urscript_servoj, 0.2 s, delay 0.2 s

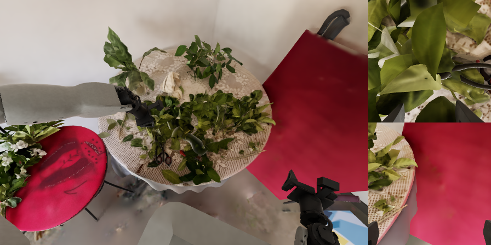R joints 31 -4 -4 126 -5 -26 0, 447 -258 246, 94 -2 -34, -2 -100 1, 89. L joints 57 79 -92 -103 51 35 21, 477 397 169, 23 -25 -94, -75 -66 -1, 42. Torso joints -123. Base. Head 24 56. Camera 130 81 843, 51 21 -84, 40 -92 1
servoj([0.5388, -0.0653, -0.0661, 2.2052, -0.0789, -0.4482, -0.0058]) # right
rq_move(3) # right
servoj([1.0019, 1.3797, -1.6023, -1.7950, 0.8839, 0.6173, 0.3689]) # left
rq_move(135) # left
set_torso([-0.123])
set_base([0.000, 0.000, 0.0000])
set_head([0.4217, 0.9861])

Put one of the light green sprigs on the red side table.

servoj([0.9021, 1.5894, -1.5952, -1.8020, 0.7037, 0.3578, 0.5448]) # left
rq_move(150) # left
set_base([0.000, 0.000, 0.0005])
